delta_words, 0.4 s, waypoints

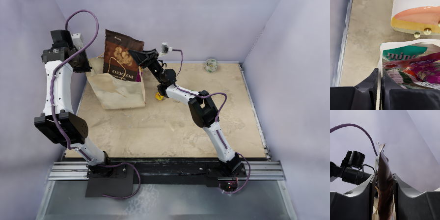R -145 482 572, -58 -71 40, 0 50 87, 27. L -380 571 544, -12 73 68, 98 -2 19, 4. Camera 857, 0 88 48, 100 0 0

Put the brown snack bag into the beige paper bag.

R right 1 up 2 away 1 tipaway 0 close 1 L right 0 tipaway 0 close 4
